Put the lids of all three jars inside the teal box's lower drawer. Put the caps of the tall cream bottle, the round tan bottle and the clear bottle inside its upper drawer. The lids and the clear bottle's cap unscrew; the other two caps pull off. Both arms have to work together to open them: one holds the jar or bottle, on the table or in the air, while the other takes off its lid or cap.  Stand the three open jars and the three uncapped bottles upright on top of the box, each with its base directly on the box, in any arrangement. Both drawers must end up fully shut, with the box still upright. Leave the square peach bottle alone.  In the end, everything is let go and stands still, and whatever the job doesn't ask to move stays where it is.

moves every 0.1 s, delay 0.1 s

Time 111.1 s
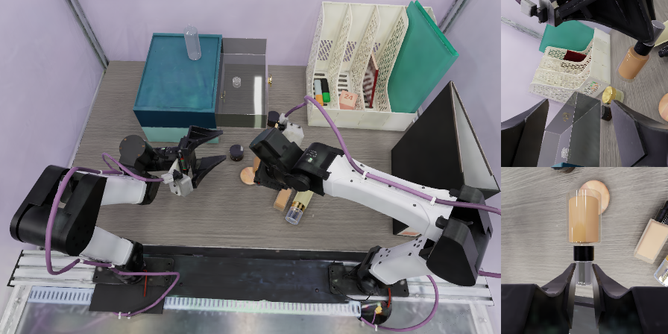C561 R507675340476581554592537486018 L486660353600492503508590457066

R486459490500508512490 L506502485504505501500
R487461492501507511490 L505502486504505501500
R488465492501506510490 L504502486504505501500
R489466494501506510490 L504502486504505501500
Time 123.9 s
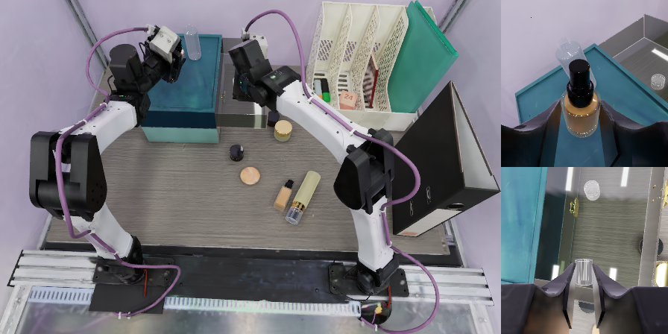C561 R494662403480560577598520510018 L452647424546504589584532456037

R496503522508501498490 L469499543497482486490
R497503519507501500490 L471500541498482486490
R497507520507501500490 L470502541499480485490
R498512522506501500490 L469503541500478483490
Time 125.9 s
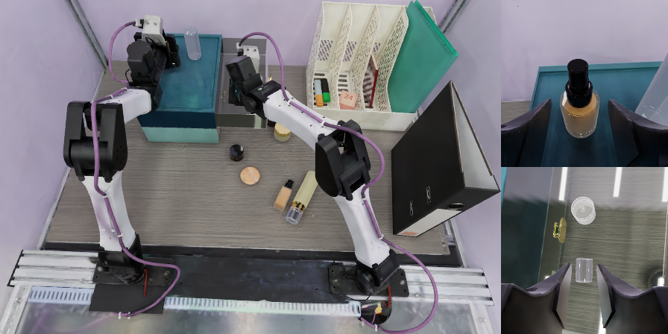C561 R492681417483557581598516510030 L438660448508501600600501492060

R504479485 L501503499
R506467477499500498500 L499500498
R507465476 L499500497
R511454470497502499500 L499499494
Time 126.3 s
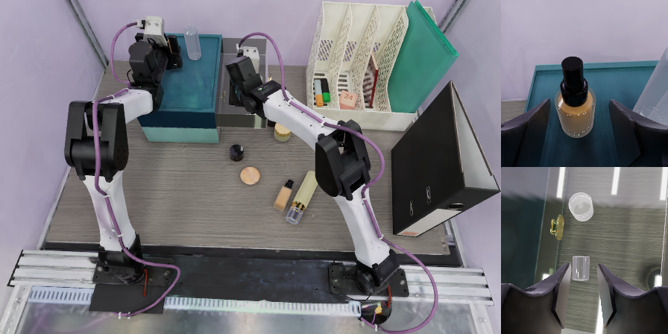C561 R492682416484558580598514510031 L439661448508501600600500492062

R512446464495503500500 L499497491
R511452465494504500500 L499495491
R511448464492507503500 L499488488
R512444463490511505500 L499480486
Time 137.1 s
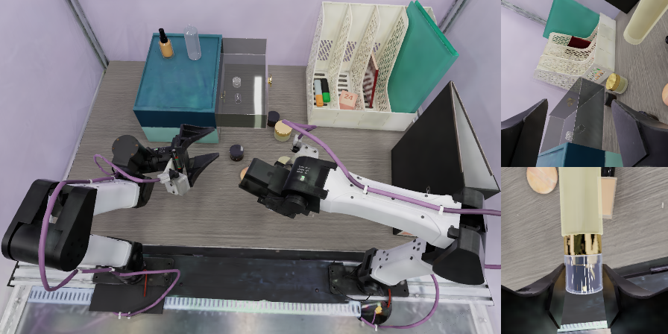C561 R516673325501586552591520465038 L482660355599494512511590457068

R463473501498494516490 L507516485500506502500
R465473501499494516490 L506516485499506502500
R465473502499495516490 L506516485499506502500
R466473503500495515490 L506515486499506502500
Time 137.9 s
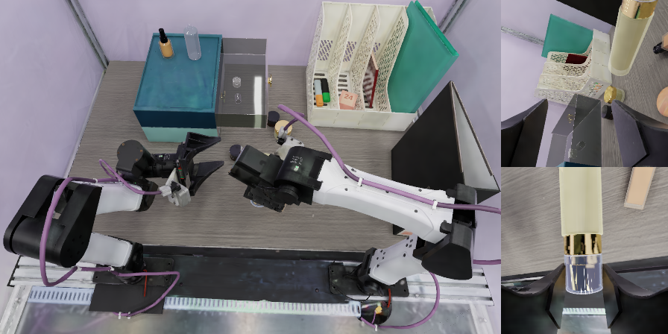C561 R507669326490587548592526471038 L485662349600495502506593465068

R470473503501496515490 L505516486498505502500
R470473503501497515490 L505516486498505502500
R470473503501497516490 L505517486497505502500
R470473503501497516490 L504516488497504502500
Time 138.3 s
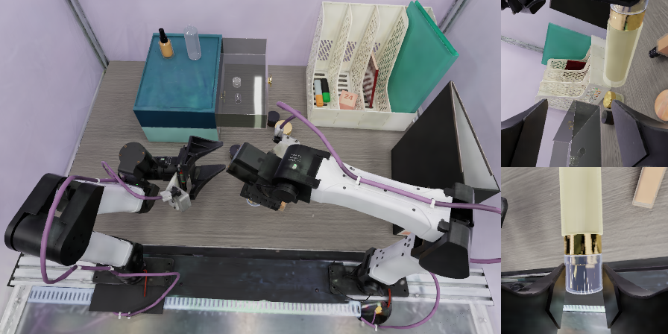C561 R505668326488587547592528472038 L486663347600495498504594467068

R470472503501496516490 L504516489496504502500
R469472503501496516490 L502514492496503502500
R468471504501496516490 L501514493495502502500
R469471504502496516490 L501513494494502502500
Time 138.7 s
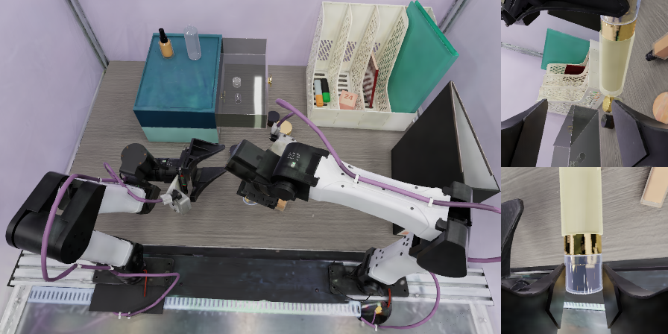C561 R502668326485587546592530474038 L487664345600495496503595469068

R469471504502496516490 L501513494494501502500
R472472503502497515490 L501512495494501501500
R474472503502498515490 L501510496495501501500
R476473503502498514490 L500506499497500501500
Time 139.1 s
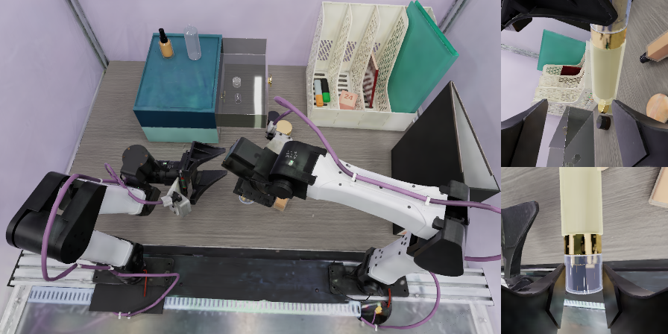C561 R500667327482587546592532476038 L487667344600496495502594467068

R477473502502498514490
R477473502501498514490
R477473502501498514490 L500497500
R479475502502498513490 L500497500
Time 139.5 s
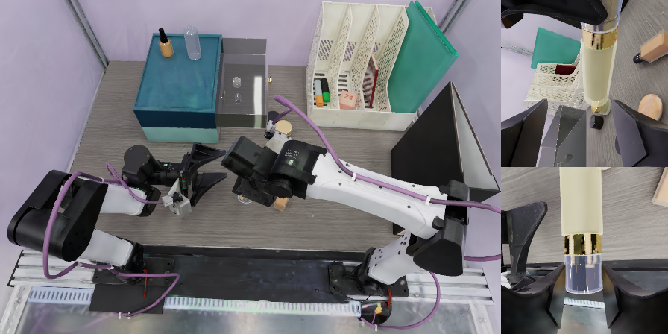C561 R498666327479586546591534476038 L487668343600497495501593464068

R485483502502499510490 L500497500
R493490500501499506490 L500498500
R498494499
R501495499
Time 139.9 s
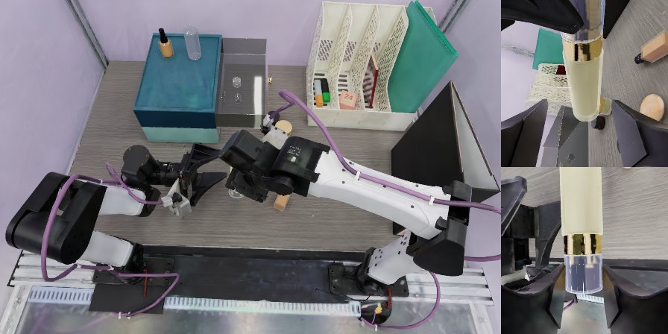C561 R494662328471584547588542478038 L487667343600497494501594465068

R502496499
R502496500
R502497500
hold
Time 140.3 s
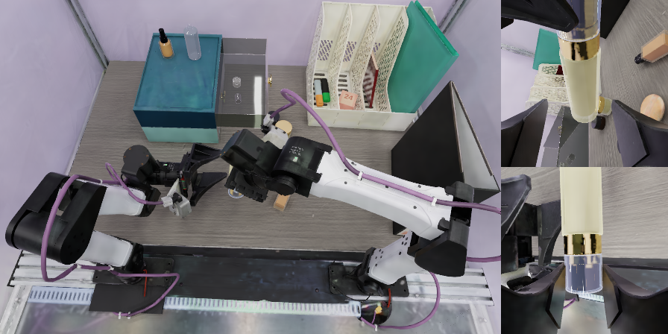C561 R494661328470583547587544478038 L487667343600497494501594465068

hold
R501502500
R501502500
R501502500
R501502500
R501502500
R501502500
R501502500
R501502500
R501502500 L501501503499499500500
R501502500 L503502504498498500500
R501502500 L510502504497496500500
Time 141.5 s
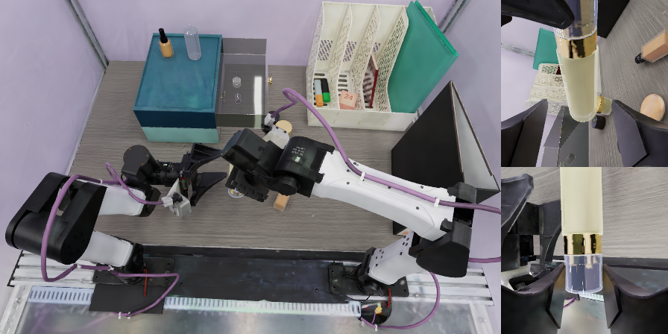C561 R494660328470583547587544478038 L487667343600497495501594465068

R501502500 L516502505496495501500
R501502500 L520500503497495501500
R501502500 L521497504498495501500
R501502500 L519494505500496500500
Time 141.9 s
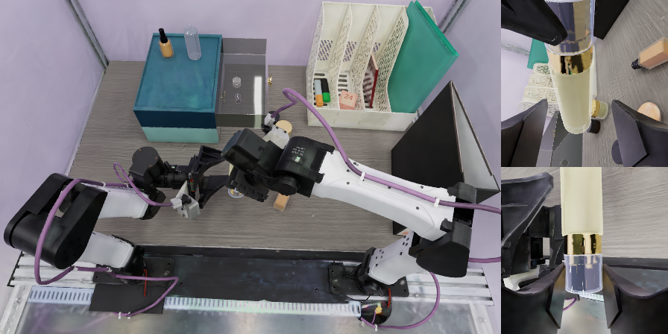C561 R494660328470583547587544478038 L491669342600498496500592462068

R501502500 L517493506500497500500
R501502500 L511494506501497499500
R501502500 L508494506
L504495505
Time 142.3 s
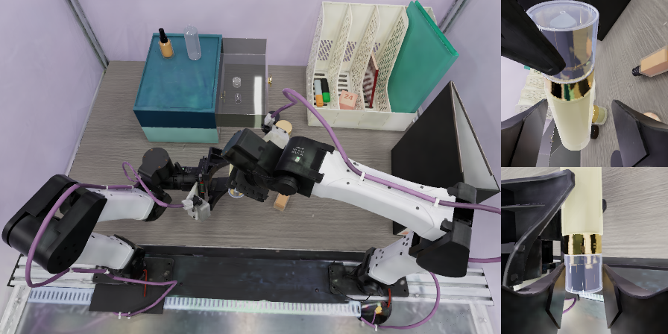C561 R494660328470583547587544478038 L497668341600499498500592460068

L502495505
L501495505
L501495504
L502495504502500499460
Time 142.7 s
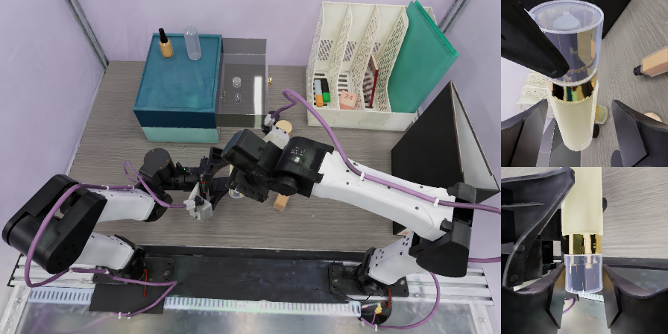C561 R494660328470583547587544478038 L498668341600499499501592460068

L502495503502500499460
L501495503502500499460
L501497501501501500460
L501497500501501500460
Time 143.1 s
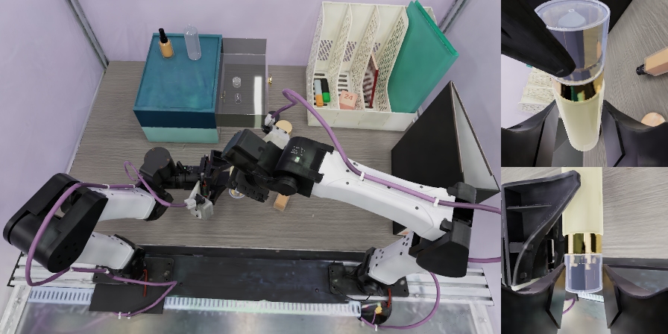C561 R494661328470583547587544478037 L498668342600499500501592461042

L500497500501501500460
R498500495498499500490 L499499504500498500490
R498500491496498500490 L497501507499496500490
R497500482493495501490 L493505515497491501490
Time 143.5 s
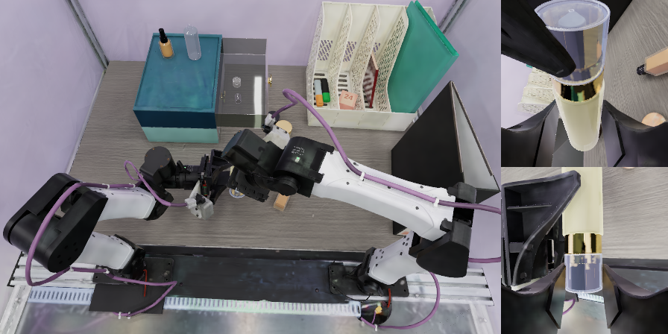C561 R494661328470583547587544478037 L498668342600499499501592461042

R496499473489492502490 L489509523495486502490
R495499466486490502490 L486513529494482503490
R495498460484489503490 L484516534493479504490
R494497457482487503490 L482518537492477504490
R494497453481486504490 L480519541491474505490
R493497449480485504490 L478521544491472505490
R493496447479485504490 L477522546490471505490
R493496444478484504490 L476523548490470505490
R492496441477483504490 L475524550489469506490
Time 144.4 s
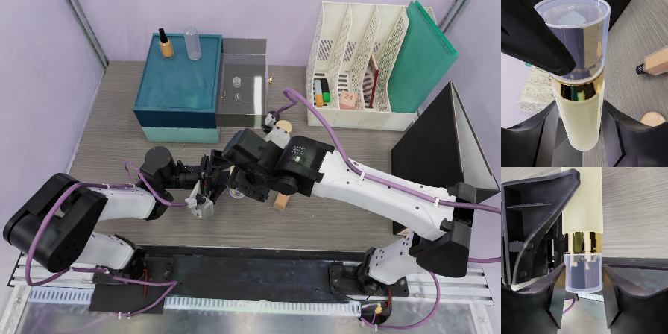C561 R494661328470583546587544478037 L498668343600499500501592460042

R492496441477483504490 L475524550489469506490
R492495440477483505490 L475522550490469506490
R496498457483488502490 L483505532498480502490
R501501473488493499490 L491493518503489499490
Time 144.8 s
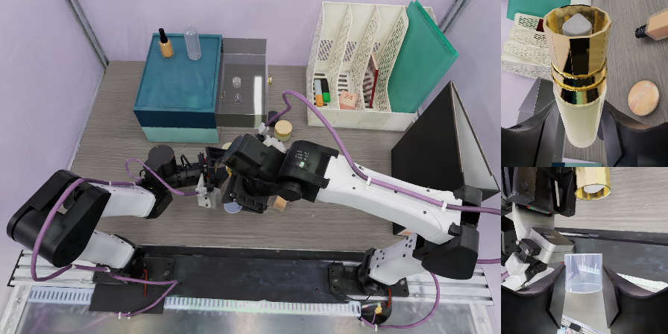C561 R491659318461586533587546482037 L493677353597508521504586450041

R503502480491495498490 L495489512505494498490
R504502482492496497490 L497487508505496498490
R504502484493496497490 L498485506506498497490
R504502484493496497490 L498484505506499497490
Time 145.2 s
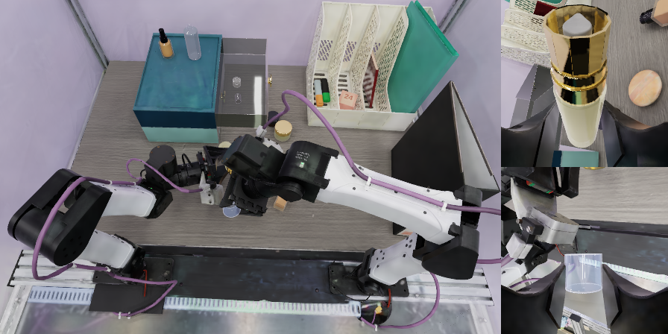C561 R490659315458587528586547483037 L492679356595512529505585448041

R504502485493496497490 L499483505506499497490
R503501487494497498490 L499484504506499497490
R502501492496498498490 L500484504506499497490
R501502496 L499486503505499497490
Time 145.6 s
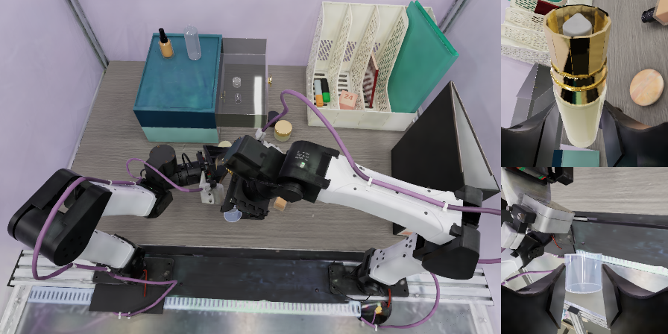C561 R491659312459588523587545483037 L492678356595511530506586449041

R500503499 L499488502504500498490
R499503501 L499492501503500499490
R499503501 L500496500
R499503501
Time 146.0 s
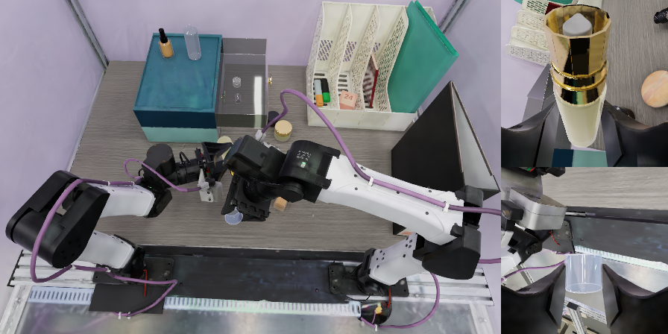C561 R492658311459589521588545483037 L491675358595507531509588453041

R499503502 L501503499
R499503502 L501503499
R499502502 L501503499
R499501501 L501503499
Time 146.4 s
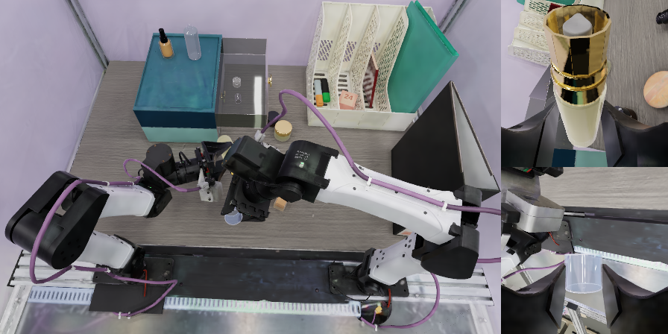C561 R491659311459589521588544483037 L491674358595507531509588453041

L501503499
L501503499
L501503499
L501504498
L499505499496499500490
L497506499494498501490
R500500502501499501490 L492500501491496500490
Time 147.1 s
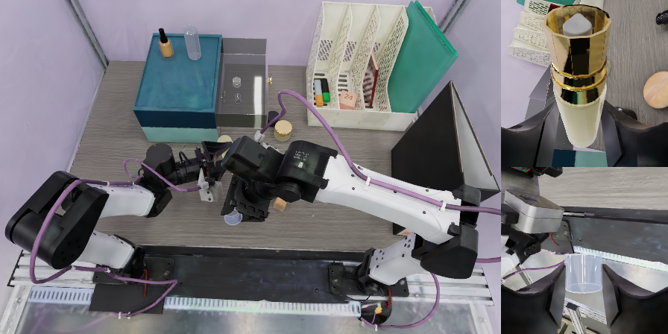C561 R491659311460589520588544483037 L491675358595507531509588453041

R500499503502498501490 L487493503489493498490
R503496515505492501490 L482480506489490496490
R507492526508487502490 L479474509489487495490
R509489538510485503490 L480477509488488495490
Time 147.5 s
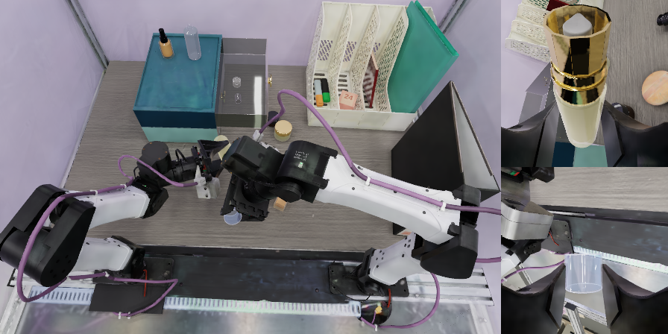C561 R491659312459589521589544486037 L489671358594508534512585448041

R509485545511484504490 L481484509487488495490
R506483544511483505490 L483491509486489496490
R502486529508485504490 L487500507488491498490
R501490529508485504490 L487497508489492497490
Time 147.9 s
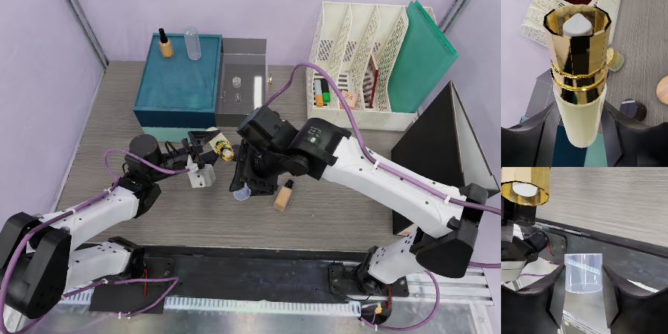C561 R496656326456586526589546498037 L484663360591506541520580444041

R501492532509485503490 L486492508491491496490
R501489540510484504490 L484486510492490495490
R501490535509488504490 L487486508494492496490
R499490534510487504490 L487484508494492496490
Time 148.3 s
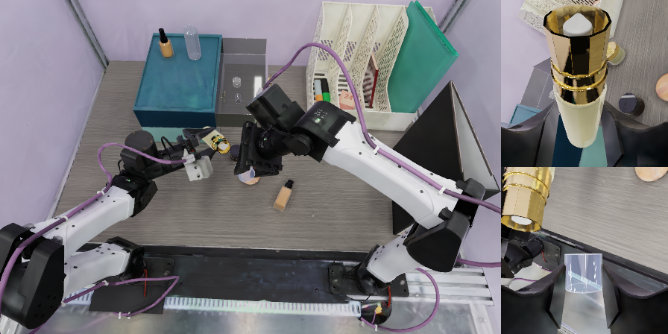C561 R498654336453583529588546510037 L482661361588507546525576440041

R498491534511486504490 L486486509493491495490
R498489542512485505490 L484485510492490495490
R498491536511488504490 L486488508494492495490
R498492537511488504490 L486486509494492495490
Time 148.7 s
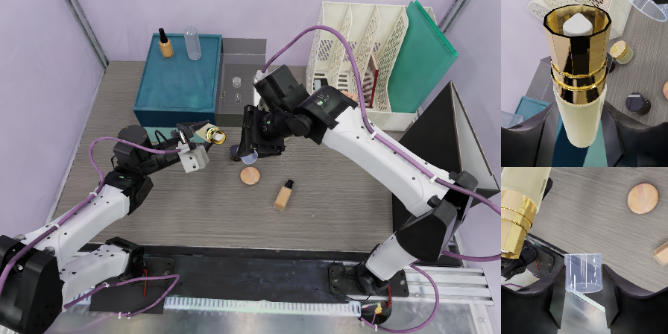C561 R499653348450580532586546521037 L479656363586506551531573439041

R496492536512486504490 L485486509494492495490
R495490544514485504490 L484484511493491494490
R497492537512488504490 L487485509495492495490
R496492538513488503490 L487485509495492494490
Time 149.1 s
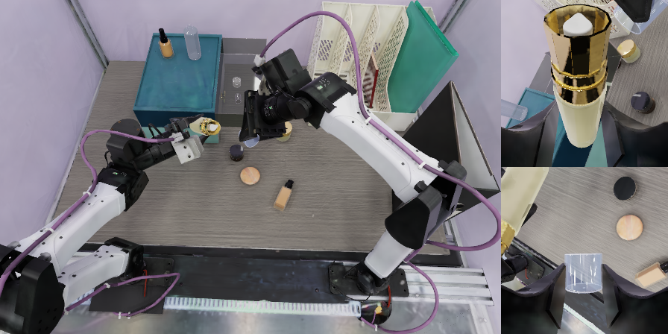C561 R500652359447577535584543533037 L476652365583506555537569437041

R494492537514488503490 L486486510494491494490
R493490546516487504490 L483484511493490494490
R495493538513489504490 L486485510495492495490
R496494538513489503490 L486484510496492494490
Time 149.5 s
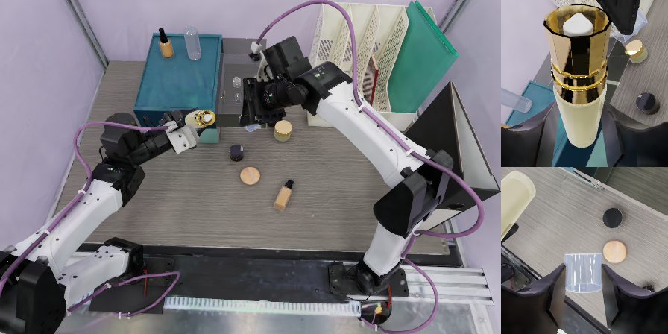C561 R499652370444573539581539543037 L473648368580505559543565437041

R494494539515488502490 L485485511495492494490
R492491546517487502490 L483484513494491493490
R494493537514490503490 L486486511496492494490
R495495538514490502490 L487488512496492493490
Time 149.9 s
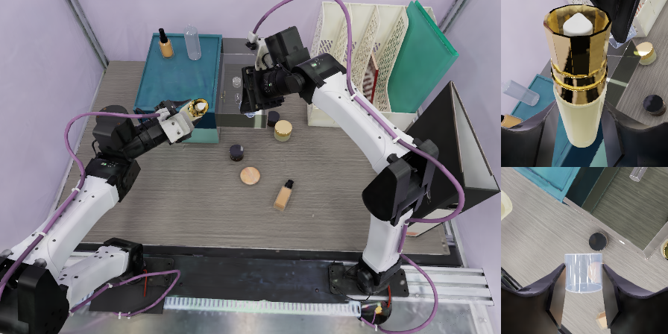C561 R499653380443570542579533552037 L470644370578504563548561437041

R495495539515489501490 L487491514494492493490
R492493547518488501490 L484488517494491492490
R494494538515490502490 L486489515495492494490
R495497538515491501490 L485489516496491494490
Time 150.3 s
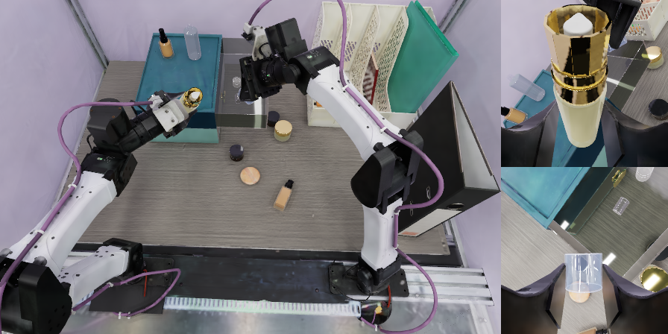C561 R498654392441566547576525560037 L467640373575503567554557438041

R494495539517490501490 L486491517495491493490
R490491548521490501490 L484491520494490492490
R489494551525489500490 L480489525494489490490
R489496552528489499490 L478487528494487489490
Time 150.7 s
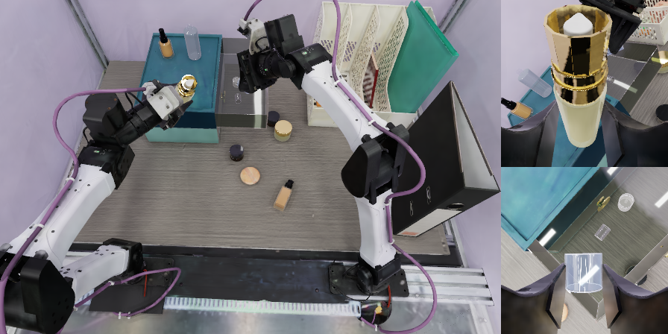C561 R497656404439560552572514568037 L464636377570501571560552440041

R487500542530489497490 L478488532494487488490
R485500535533489496490 L479488533495486487490
R486503528534490495490 L480490535496486486490
R488508524533491493490 L480490535497486486490
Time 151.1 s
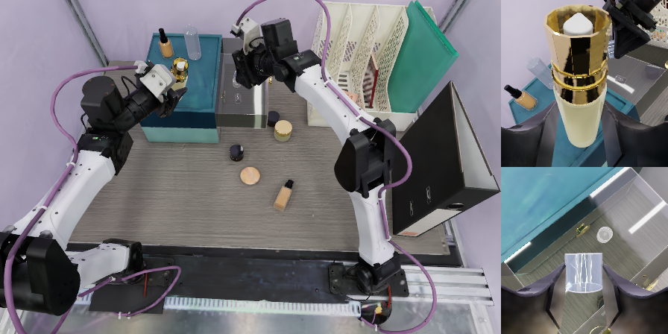C561 R494661415437551558565494575037 L460635386563502578570542442041

R486505518531491493490 L481490537499486486490
R484499516530492494490 L482489537500486486490
R484502514524494497490 L485491536501486486490
R486509514517496498490 L486492534502487486490
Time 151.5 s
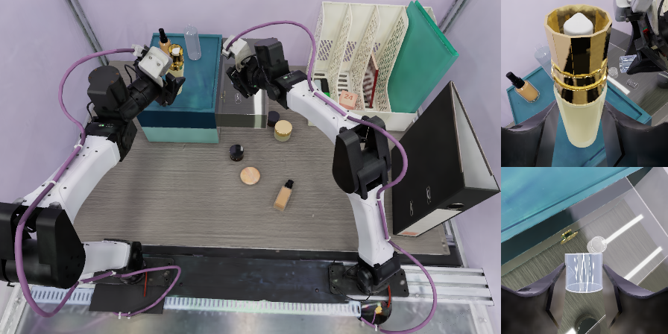C561 R491669419437545564558472577037 L457637396555502584579531447041

R488512514511497499490 L489493531502488487490
R489519514507498499490 L492493528503489487490
R492519511504499499490 L494491525504490489490
R492511510504499501490 L495490522505491489490
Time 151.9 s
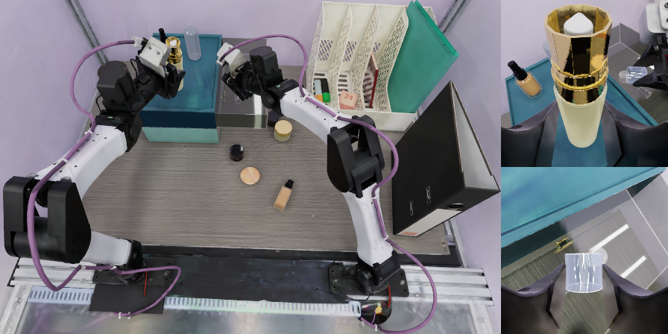C561 R488675422437542566555464575037 L454641404547502588586521454041

R492497508505498502490 L496489519505492491490
R493493506505498502490 L498488516505494491490
R494491504504498502490 L499487514505495492490
R495490504504498502490 L500486512505497493490
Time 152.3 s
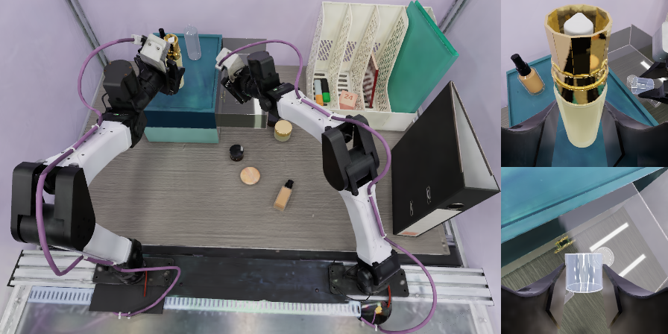C561 R487679423438542566555464575037 L453644409541501591590516459041

R495490504504498502514 L498485510505497494490
R495490504504498502514 L496485508505498494490
R498492499503496499514 L494484507505498494490
R502495494501493496500 L494484507505499495490
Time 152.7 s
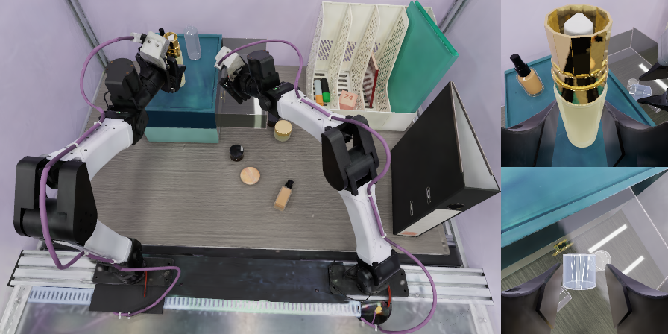C561 R487677424437540567555463574049 L453644411541501591591513460041

R510486486499488492500 L493484508505499495490
R516476478498484490500 L491485508505499495490
R515474480498486492500 L493486506505499495490
R520459478500486494500 L494487505505500496490
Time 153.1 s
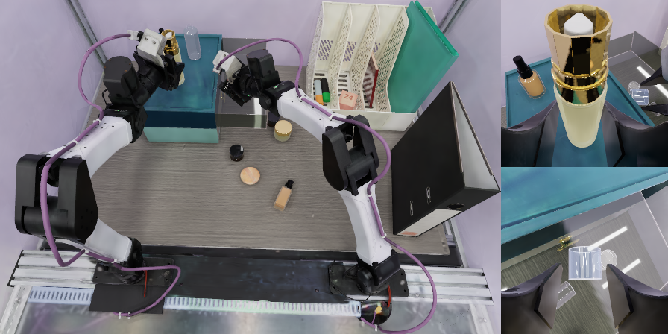C561 R487679421435546560545460580051 L452643412540500591591511460041

R523445479502485496500 L495486505505500496490
R522442479502486497500 L495486505505500496490
R525437479504483498500 L494485506505499496490
R528440478504480499500 L493485506505499496490
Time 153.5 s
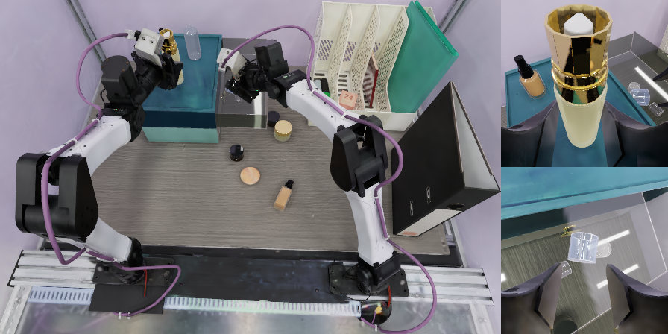C561 R491671418431550553533457584051 L451643413541500591591510459041

R523456479502483499500 L494485506505499496490
R532469483502483500460 L494486505505499496490
R539479485503482500460 L495487504505499496490
R537484485502483501469 L496487503505499497490
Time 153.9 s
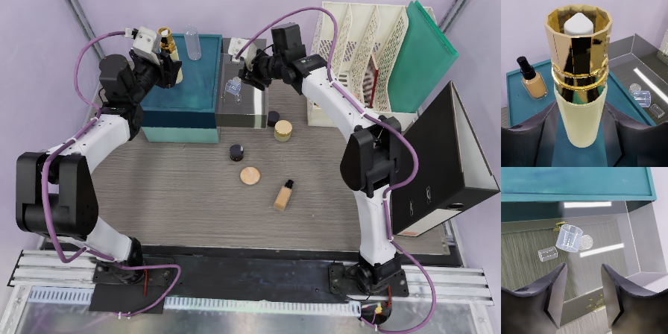C561 R498660417425548545521452585026 L450643413541499591591509459041

R543491486502484501500 L496487503505499497490
R543499485502485502500 L496488502505499497490
R543505483501484503500 L497490501505499497490
R543510484501485504500 L498493500504499498490
